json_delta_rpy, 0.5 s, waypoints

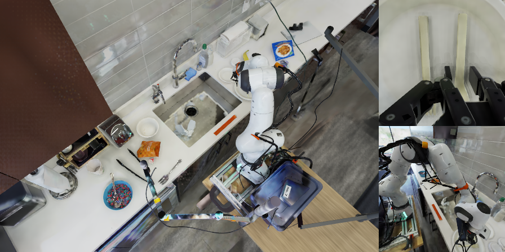R 410 -424 197, -1 1 -100, 41 91 0, 30. Camera -145 622 1713, 34 -30 -89, -65 -76 0

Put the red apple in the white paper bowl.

{"arm": {"position": {"x": -10.2, "y": -19.8, "z": 40.6}, "rotation": {"roll": -0.2, "pitch": -0.2, "yaw": 0.4}, "grip": 0.37}}
